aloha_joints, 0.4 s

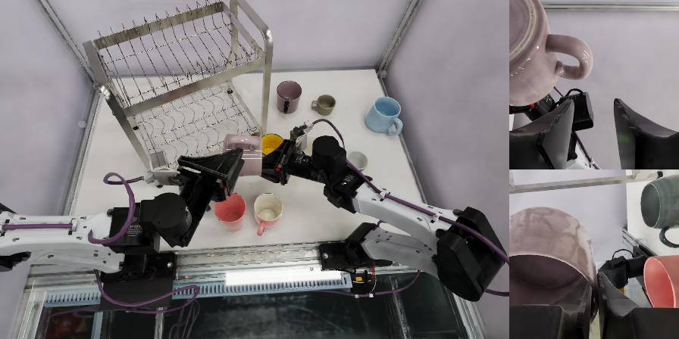R joints 38 59 25 21 -26 87, 196 -24 222, 44 88 -19, -11 -16 -98, 6. L joints -89 52 43 7 -64 -91, 142 16 356, 91 -42 -1, 0 -1 100, 37. Camera -155 -4 857, 47 -3 -88, -6 -100 0
[-1.561, 0.915, 0.756, 0.126, -1.123, -1.596, 0.41, 0.660, 1.029, 0.443, 0.359, -0.451, 1.510, 0.07]

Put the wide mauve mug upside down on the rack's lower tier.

[-1.552, 0.913, 0.756, 0.129, -1.120, -1.594, 0.41, 0.662, 1.029, 0.441, 0.406, -0.449, 1.510, 0.00]
